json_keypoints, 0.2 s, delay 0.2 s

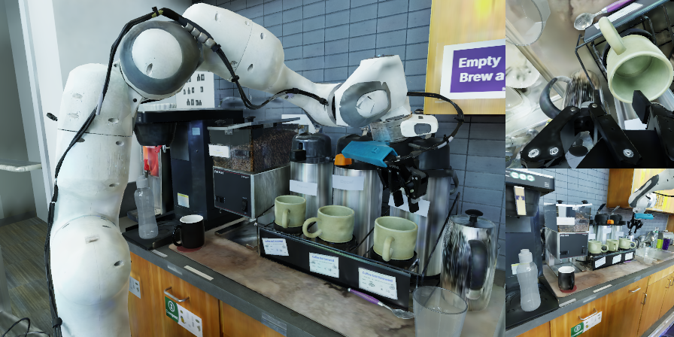R 586 -342 260, 25 -15 -96, 52 86 0, 43. Camera -215 -558 498, 74 64 -19, 65 -76 -2
{"arm": {"points": [556.1, -324.7, 375.0, 569.5, -369.0, 260.0, 601.9, -315.2, 260.2]}}

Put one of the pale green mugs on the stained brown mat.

{"arm": {"points": [561.1, -324.0, 339.8, 574.3, -368.5, 224.8, 607.1, -314.3, 225.0]}}
